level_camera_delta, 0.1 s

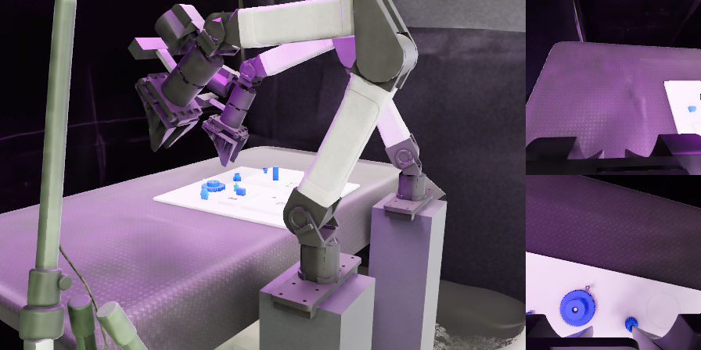R -89 311 1346, -44 89 15, 33 0 94, 51. L -181 183 919, -63 67 40, 53 -1 85, 28. Camera 382, 0 25 97, 100 0 0

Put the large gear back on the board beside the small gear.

R474495465499491500499 L500500500500500500499
